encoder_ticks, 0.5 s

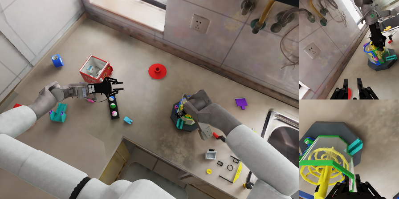R joints 112 3 -126 -74 -63 -55 -5, 465 52 109, 13 21 -97, -85 53 0, 13. L joints -25 99 60 -94 -59 -58 -31, 406 336 234, 58 -82 -4, -70 -47 -54, 19. Camera 99 26 1024, 36 19 -91, 47 -88 0
3321,2085,619,1210,1328,1424,1990,13,1765,3170,2730,979,1376,1385,1697,19

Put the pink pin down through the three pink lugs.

3329,2095,623,1201,1327,1423,1984,14,1760,3200,2716,967,1361,1422,1664,19
